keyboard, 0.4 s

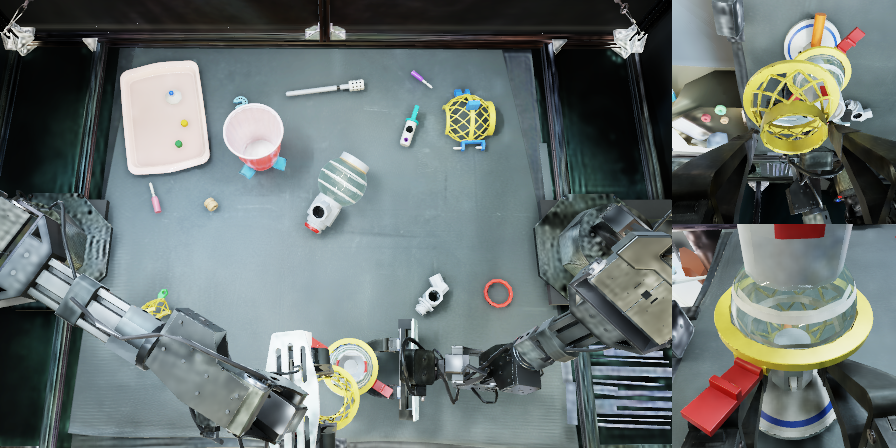R 31 897 13, -97 26 3, 3 0 100, 32. L -5 726 -26, 30 95 -1, -7 3 100, 51. Camera 934, 1 96 27, 100 -1 0

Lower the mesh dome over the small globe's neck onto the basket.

R> x32 L> d20 f6 w23 i1 e2 j1 x5
